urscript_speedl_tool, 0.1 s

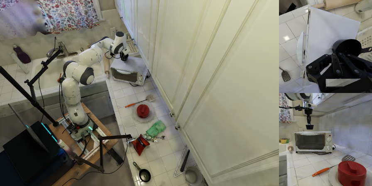R -158 1026 1179, -1 97 24, 6 -24 97, 4. Camera 1290, 0 81 59, 100 0 0

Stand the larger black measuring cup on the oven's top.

speedl(in_tool([-0.002, -0.007, 0.030, 0.00, 0.00, 0.00]), a=5)
rq_move(254)
